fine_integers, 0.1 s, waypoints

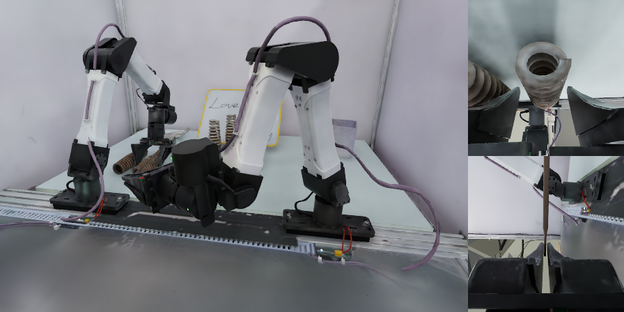R -118 101 153, 58 81 -3, 5 -7 -100, 4. L 249 256 24, -27 1 -96, -6 -100 0, 74. Camera -598 -197 403, 92 17 -36, 18 -98 0
-11800,10074,15336,-15676,4346,-5443,444,24941,25552,2393,-31044,953,4353,7410

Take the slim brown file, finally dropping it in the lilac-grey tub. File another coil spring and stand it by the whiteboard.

-11817,10085,15342,-15717,4280,-5499,0,24941,25552,2393,-31067,861,4309,380
